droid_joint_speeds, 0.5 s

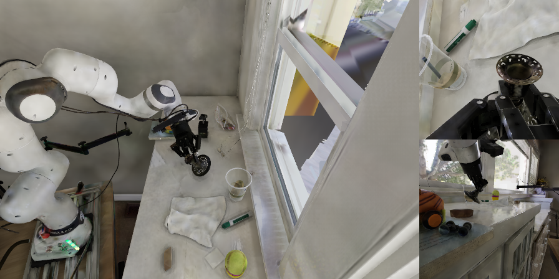R joints -21 5 44 -124 -56 99 -6, 516 1 92, 11 -81 -58, -78 29 -56, 23. Camera 375 -617 753, 24 71 -66, 95 -32 0

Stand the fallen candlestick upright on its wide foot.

[0.03, 0.09, -0.01, -0.01, -0.22, -0.06, -0.46, 1.00]
